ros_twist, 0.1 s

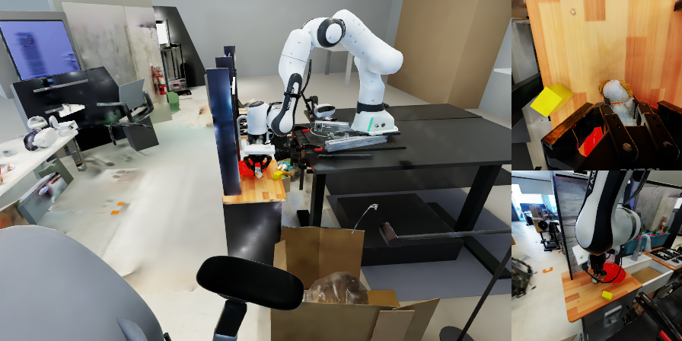R 566 164 41, 1 0 -100, 100 1 1, 30. Camera 590 1349 701, -1 -88 -48, -100 3 -3

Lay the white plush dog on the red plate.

twist: {linear: {x: 0.033, y: -0.078, z: 0.016}, angular: {x: 0.00, y: 0.04, z: 0.68}}
gripper: {position: 0.000}
